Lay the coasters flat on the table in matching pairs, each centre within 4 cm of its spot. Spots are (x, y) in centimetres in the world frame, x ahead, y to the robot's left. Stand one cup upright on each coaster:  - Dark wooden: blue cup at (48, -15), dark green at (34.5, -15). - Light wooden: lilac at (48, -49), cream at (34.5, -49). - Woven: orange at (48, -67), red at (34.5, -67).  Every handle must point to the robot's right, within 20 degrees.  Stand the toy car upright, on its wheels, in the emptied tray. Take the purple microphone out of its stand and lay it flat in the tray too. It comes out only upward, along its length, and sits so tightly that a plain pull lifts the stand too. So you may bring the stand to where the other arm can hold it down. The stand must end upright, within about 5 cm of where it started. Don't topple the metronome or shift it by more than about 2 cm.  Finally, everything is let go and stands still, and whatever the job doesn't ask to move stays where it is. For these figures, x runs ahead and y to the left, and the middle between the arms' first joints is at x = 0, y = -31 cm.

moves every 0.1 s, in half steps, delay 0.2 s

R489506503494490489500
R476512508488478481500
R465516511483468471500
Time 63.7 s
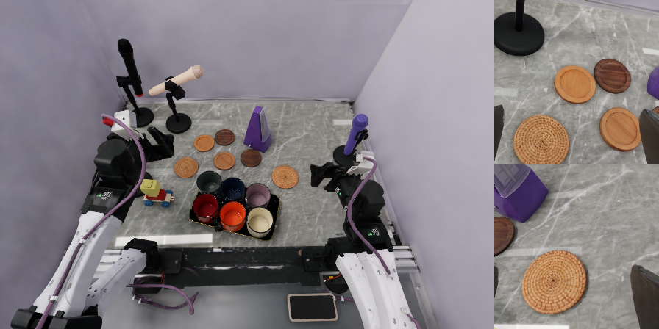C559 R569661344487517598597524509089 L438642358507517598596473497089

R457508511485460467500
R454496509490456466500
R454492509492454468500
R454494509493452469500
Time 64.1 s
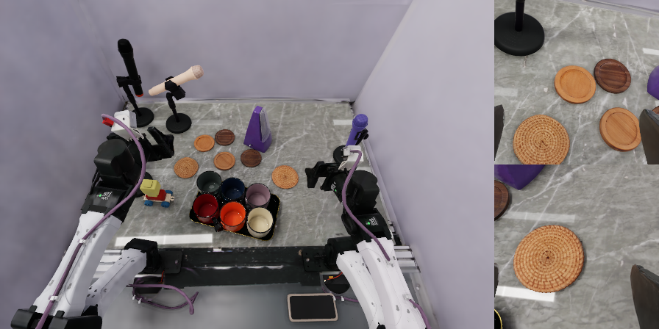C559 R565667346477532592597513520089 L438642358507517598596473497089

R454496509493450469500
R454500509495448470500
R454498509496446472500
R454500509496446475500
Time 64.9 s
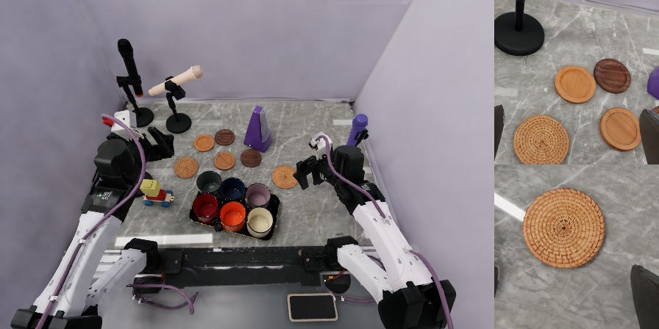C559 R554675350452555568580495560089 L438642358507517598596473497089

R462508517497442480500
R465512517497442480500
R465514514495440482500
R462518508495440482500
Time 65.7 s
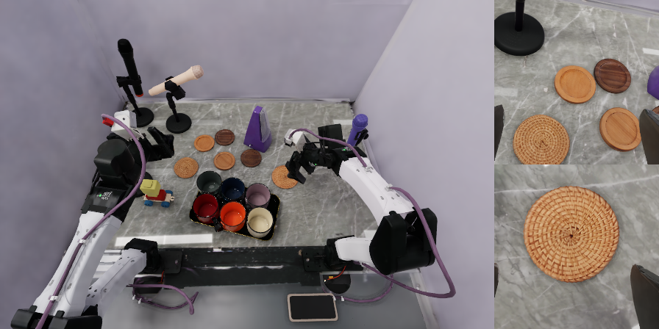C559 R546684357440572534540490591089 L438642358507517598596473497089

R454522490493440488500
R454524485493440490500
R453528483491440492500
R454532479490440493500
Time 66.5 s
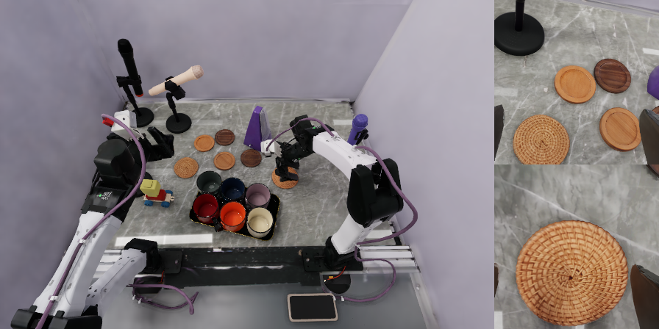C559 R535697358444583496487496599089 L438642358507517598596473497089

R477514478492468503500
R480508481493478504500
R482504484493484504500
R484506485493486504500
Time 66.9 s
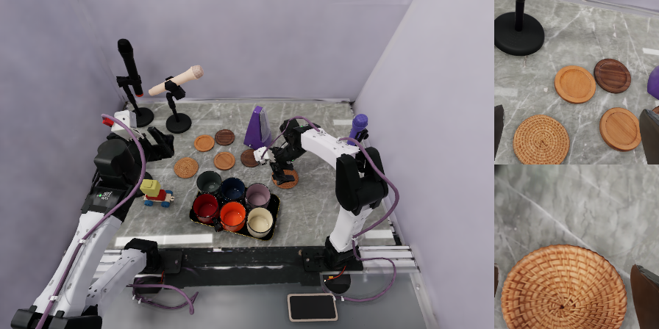C559 R532703357447584486471498596089 L438642358507517598596473497089

R485510484493488504500
R487508485493488504500
R485506486493490504500
R485510486493490504500
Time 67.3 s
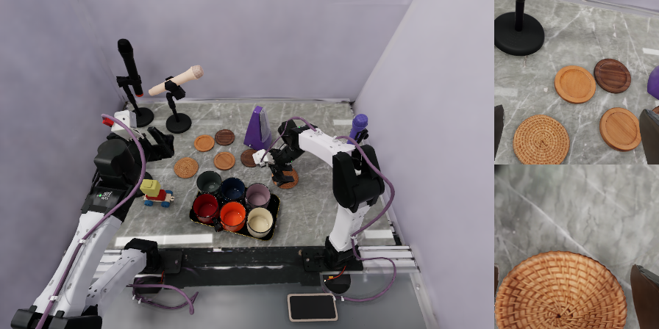C559 R532706357448584483467498594089 L438642358507517598596473497089

R485506486493492504500
R485498486495492506500
R485494489495494506500
R485492489495494506500
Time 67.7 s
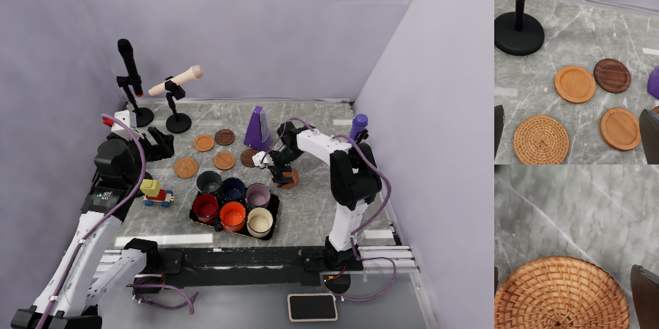C559 R532708357449584481465500594089 L438642358507517598596473497089

R487492488495496506500
R487492488495496506500
R488490489495496506500
R490492490496498504500
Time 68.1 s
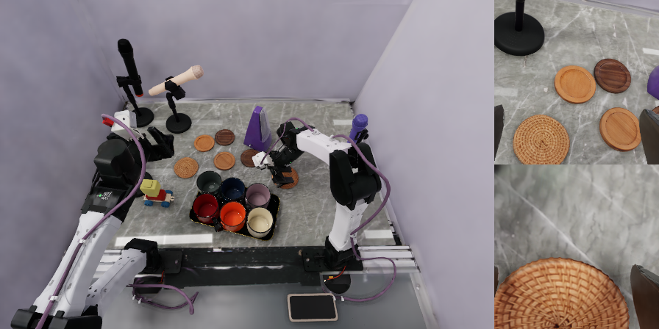C559 R531708357448583480464499593089 L438642358507517598596473497089

R496494493
R500498494
R501500496
hold
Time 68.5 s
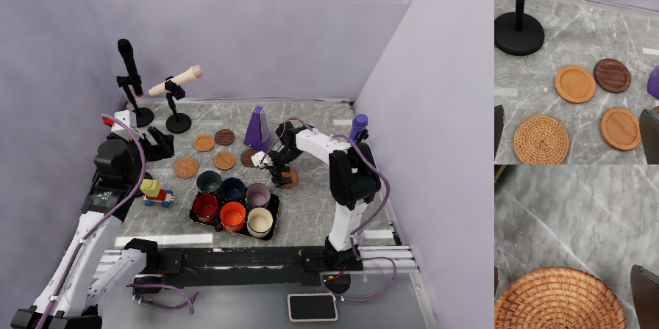C559 R530707356447582478462500593089 L438642358507517598596473497089

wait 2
R506508497
R507516493
R507524493
R507530493
R504530498
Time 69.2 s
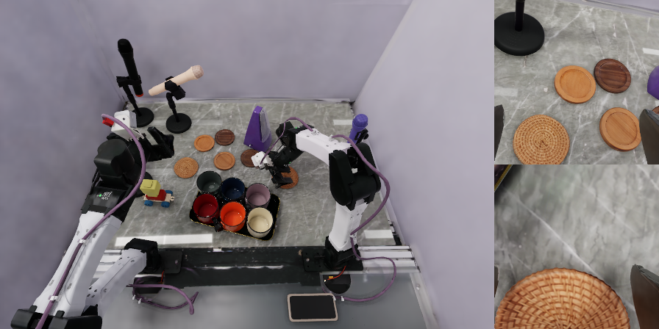C559 R530708355447582477462501593089 L438642358507517598596473497089

R503528503
R503528503
R504530501
R506530500
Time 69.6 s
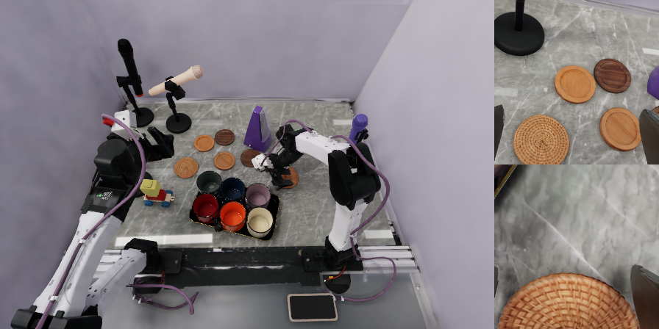C559 R530710355447582478462501593089 L438642358507517598596473497089

R504528498
R504528498
R506526500
R504522498
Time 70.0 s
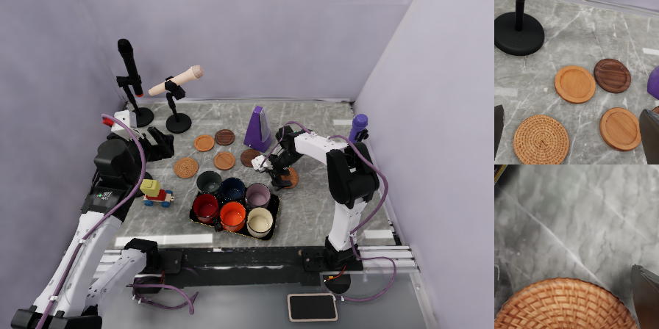C559 R530712355447582478462501593089 L438642358507517598596473497089

R504518498
R504516498
R506516497
R506516497
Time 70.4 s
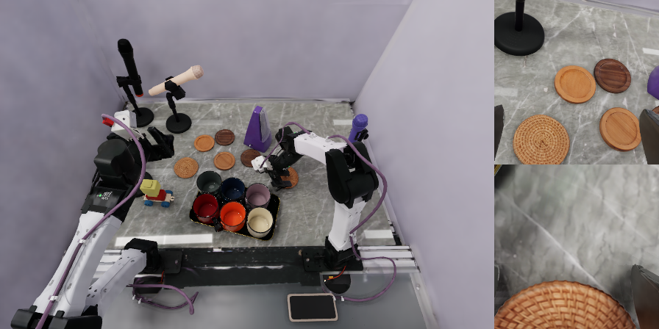C559 R530713355447582478462500593089 L438642358507517598596473497089

R506514497
R504508501
R506506500
R506506497
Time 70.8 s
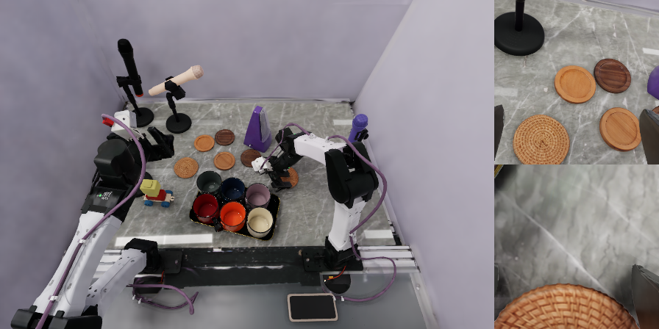C559 R530714354446581478462500593089 L438642358507517598596473497089

R506506497
R504510496
R504512496
R504514496
R504518496
R504518496
R504518496
R506518497
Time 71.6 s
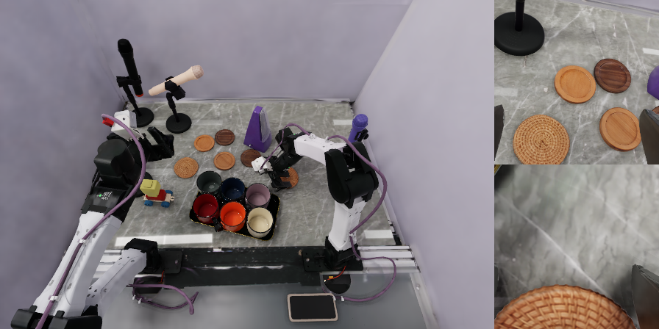C559 R530714354446581478462500593089 L438642358507517598596473497089

R507518496
R507518496
R506518497
R508518497
R507518496
R508508497500500494495
R507500496500500494495
R530502512500500494500
R555506526500500494500
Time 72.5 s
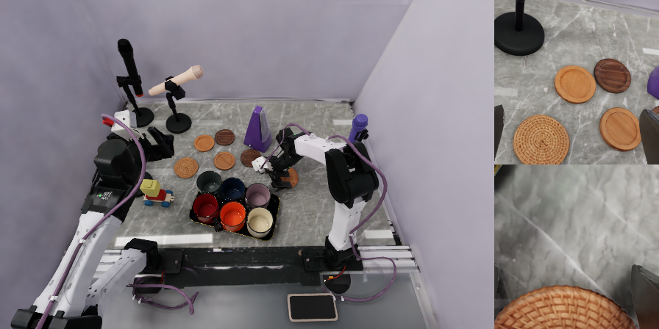C559 R530714354445581478463500593085 L438642358507517598596473497089

R571506547500498494500
R586506567501498493500
R568506553502498489500
R568506553505496483500
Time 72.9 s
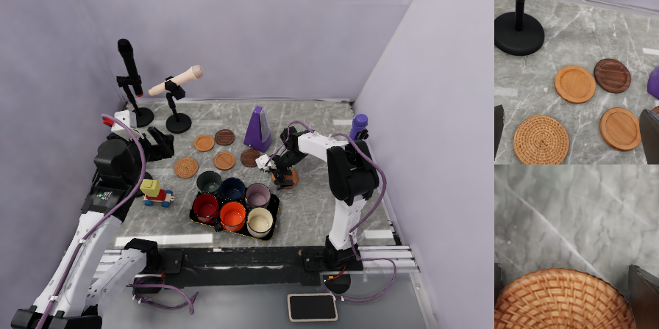C559 R535714359442578478464500593084 L438642358507517598596473497089

R571506553508494477500
R564506549506494479500
R574506558508500477500
R580506564508502474500
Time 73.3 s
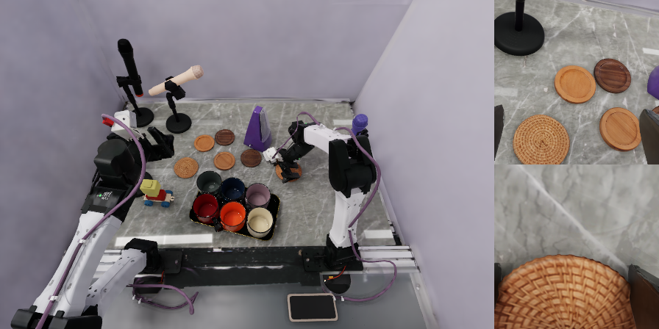C559 R541714366444580479464500593084 L438642358507517598596473497089

R568506556508502477500
R574504564506508479500
R577504564505510480500
R586504578506510476500
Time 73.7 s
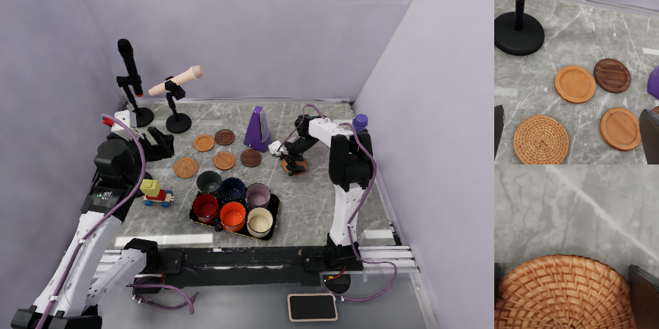C559 R548714373447583482467500594084 L438642358507517598596473497089

R592504580506510473500
R592504575506506470500
R586504564506504470500
R575504551505502472500
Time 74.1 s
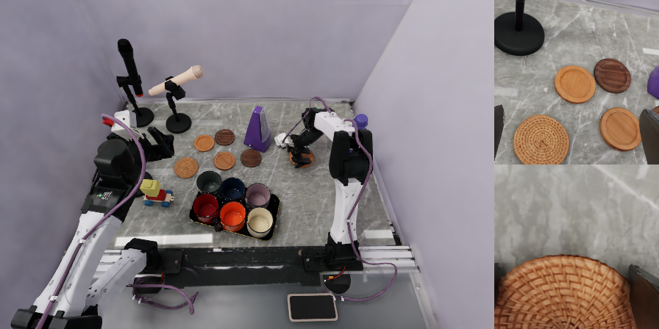C559 R557714385452587487473499596084 L438642358507517598596473497089

R568504542503504476500
R559504536504506479500
R552504532502508483500
R548504528501508484500
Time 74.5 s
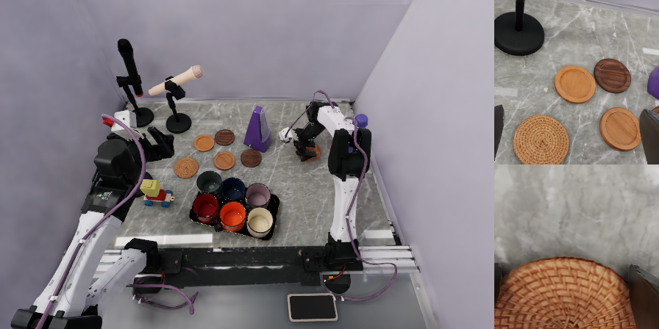C559 R564715392459591490475500597084 L438642358507517598596473497089

R543504527501508484500
R542504523501508487500
R540504521501508487500
R540502521501510487500
